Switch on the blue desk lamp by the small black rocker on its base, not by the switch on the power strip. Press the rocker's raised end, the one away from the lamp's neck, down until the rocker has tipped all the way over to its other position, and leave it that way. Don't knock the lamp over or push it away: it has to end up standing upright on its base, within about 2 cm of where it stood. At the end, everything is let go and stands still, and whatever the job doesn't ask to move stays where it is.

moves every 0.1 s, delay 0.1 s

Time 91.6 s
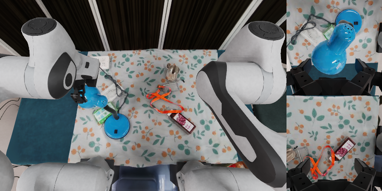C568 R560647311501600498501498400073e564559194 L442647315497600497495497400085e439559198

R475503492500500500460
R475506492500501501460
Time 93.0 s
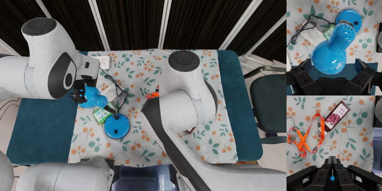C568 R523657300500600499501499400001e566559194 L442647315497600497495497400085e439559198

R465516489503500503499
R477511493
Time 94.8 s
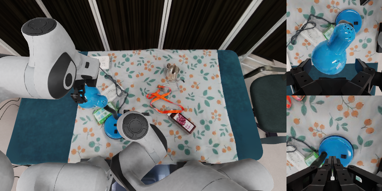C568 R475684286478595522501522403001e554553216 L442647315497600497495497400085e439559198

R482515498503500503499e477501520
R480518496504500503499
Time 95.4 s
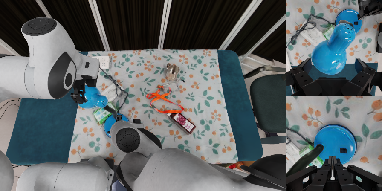C568 R466693285474592528500529404001e540555226 L442647315497600497495497400085e439559198

R488512496503500503499
R492511499503500503499
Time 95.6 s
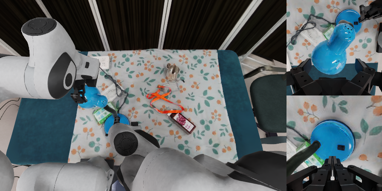C568 R464695284472591529500531405001e536556227 L442647315497600497495497400085e439559198

R492509498
R494506498501500502499
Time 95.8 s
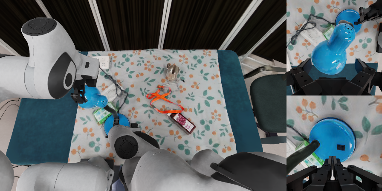C568 R463698284471591531499532405001e533558227 L442647315497600497495497400085e439559198

R494505499
R494506498502499502499
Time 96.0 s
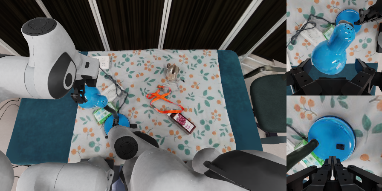C568 R462698283470590531499532405001e531559227 L442647315497600497495497400085e439559198

R494506499
R496504501501500501499
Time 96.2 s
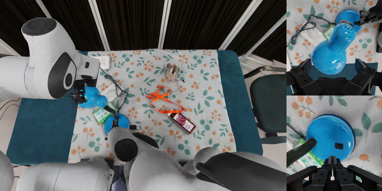C568 R461700283469589532499534406001e528560226 L442647315497600497495497400085e439559198

R497501500
R497499499
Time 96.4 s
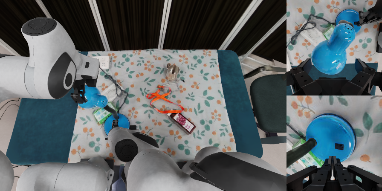C568 R460700283469589532499534406001e527560226 L442647315497600497495497400085e439559198

hold
hold
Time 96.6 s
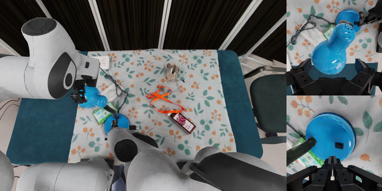C568 R460700283469589532499534406001e527560226 L442647315497600497495497400085e439559198

hold
R500509500
R500519499
R500521500
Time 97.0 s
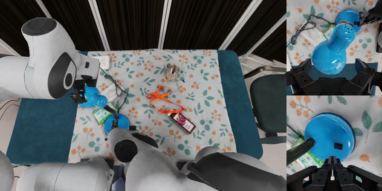C568 R461704283469589532499534406001e524562227 L442647315497600497495497400085e439559198

R499516499
R497507498
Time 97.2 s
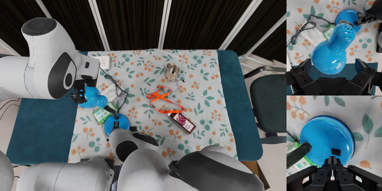C568 R461707283469589533499534406001e520565227 L442647315497600497495497400085e439559198

R499505499
R499504501
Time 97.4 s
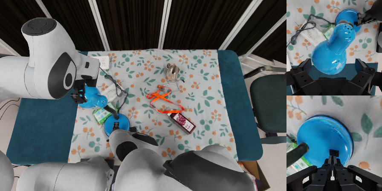C568 R461708283469589533499534406001e518565227 L442647315497600497495497400085e439559198

R499504500
R499504500
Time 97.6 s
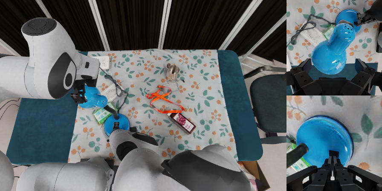C568 R461709283469589533499534406001e517566227 L442647315497600497495497400085e439559198

R499504500
R499503500
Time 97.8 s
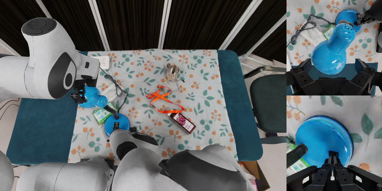C568 R461710283469589533499534406001e517566227 L442647315497600497495497400085e439559198

R499503500
R499493500
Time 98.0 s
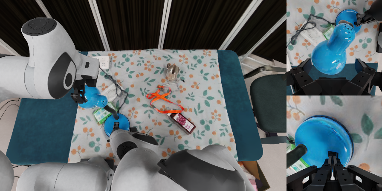C568 R461710283468589533499534406001e517567227 L442647315497600497495497400085e439559198

R499483500
R507466495500500500540
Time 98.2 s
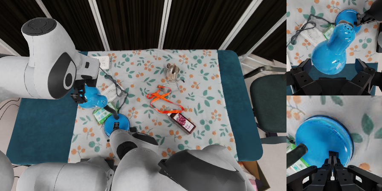C568 R460707283468589533499534406001e520564227 L442647315497600497495497400085e439559198

R516458490500500500540
R520460486499500500540
